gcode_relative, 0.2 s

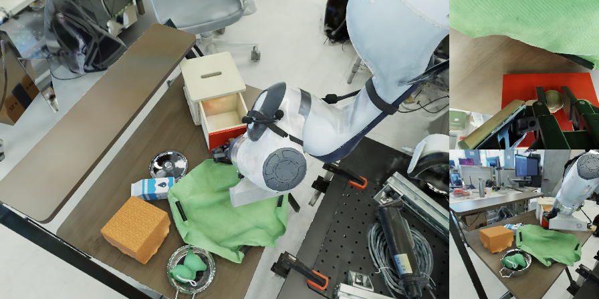R 587 -29 51, 51 -42 -75, 65 76 1, 24. Camera 359 363 730, 30 -46 -84, -84 -54 0

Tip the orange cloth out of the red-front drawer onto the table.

G91 G1 X0.6 Y-0.1 Z-0.4 A0.1 B-0.2 C0.2 S0.1
